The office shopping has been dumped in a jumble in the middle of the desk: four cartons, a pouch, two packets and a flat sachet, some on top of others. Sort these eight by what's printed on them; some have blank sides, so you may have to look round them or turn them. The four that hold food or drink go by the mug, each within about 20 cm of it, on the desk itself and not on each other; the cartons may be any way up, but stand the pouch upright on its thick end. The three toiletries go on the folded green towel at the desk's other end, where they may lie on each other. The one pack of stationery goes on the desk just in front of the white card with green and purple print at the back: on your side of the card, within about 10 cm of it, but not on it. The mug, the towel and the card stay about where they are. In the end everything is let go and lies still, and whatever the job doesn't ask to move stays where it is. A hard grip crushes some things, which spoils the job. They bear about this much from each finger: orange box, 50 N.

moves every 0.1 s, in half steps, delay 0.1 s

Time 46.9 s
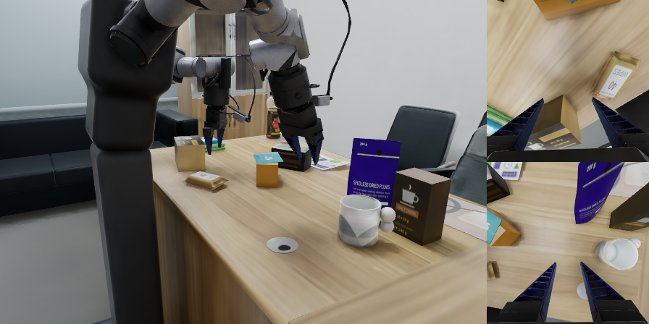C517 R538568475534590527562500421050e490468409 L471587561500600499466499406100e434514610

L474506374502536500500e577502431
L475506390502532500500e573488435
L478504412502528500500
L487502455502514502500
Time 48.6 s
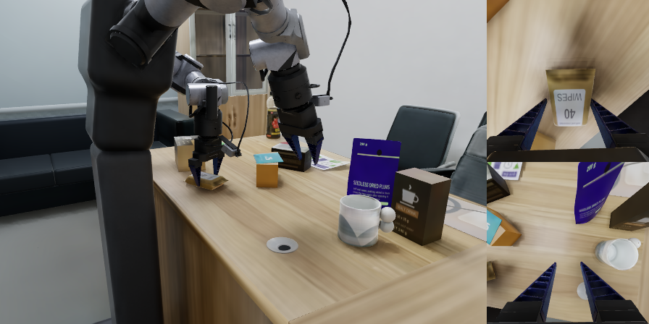C517 R538568475534590527562500421050e490468409 L467605537500600500444500417070e446522593

L498500500498500500483
L498500500500500500486
L500500500500500500486
L500500500500500500486
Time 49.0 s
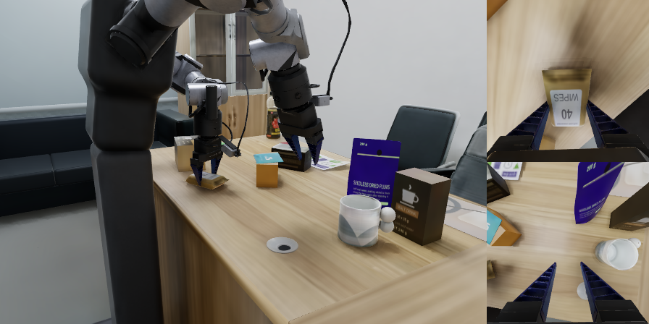C517 R538568475534590527562500421050e490468409 L467605537500600500444500417067e446521594

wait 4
L500476500
L500452500
L506442498
L504446498
L504468500
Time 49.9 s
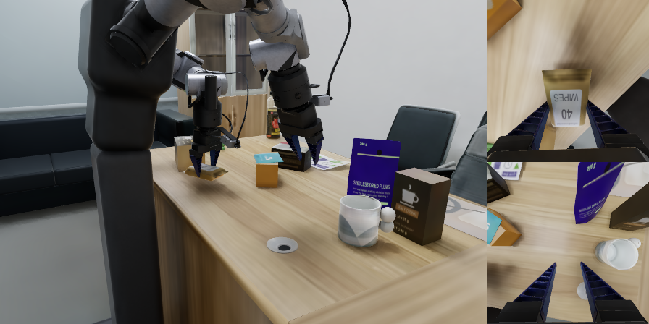C517 R538568475534590527562500421050e490468409 L467596537499600500444500417067e447519594

L504488500
hold
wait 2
L500466504
L499436508
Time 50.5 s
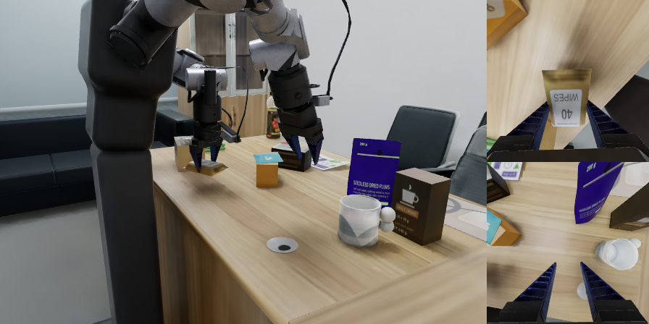C517 R538568475534590527562500421050e490468409 L466592537499600500444500417067e447515597

L502414532498492498490
L496404554500486498490e490420557
L492424588500478498490e463416578
L491444608500474496490
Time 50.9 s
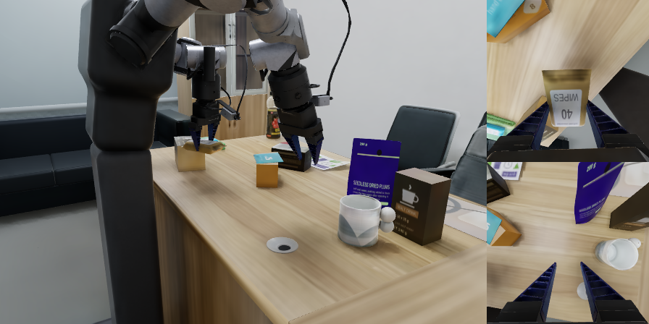C517 R538568475534590527562500421050e490468409 L465575548500600499452499412067e443505606

L484474623502470498490
L482492621500470500490
L477504625498468502490
L479506627498468500490
